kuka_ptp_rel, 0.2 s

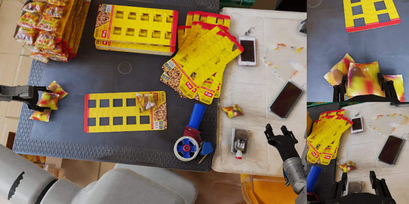R joints -6 16 23 -116 -5 58 54, 449 -286 215, 73 37 -57, 34 -93 -16, 46. L joints -6 81 69 -49 -59 -53 -57, 226 524 37, 35 -62 -70, -91 -41 -8, 62. Camera 127 7 1142, 24 11 -96, 43 -90 0

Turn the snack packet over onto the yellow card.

R: GRIP(45.6)
L: PTP_REL {A1 -0.01, A2 -0.11, A3 -0.04, A4 0.10, A5 0.02, A6 0.08, A7 -0.14}
L: GRIP(54.6)
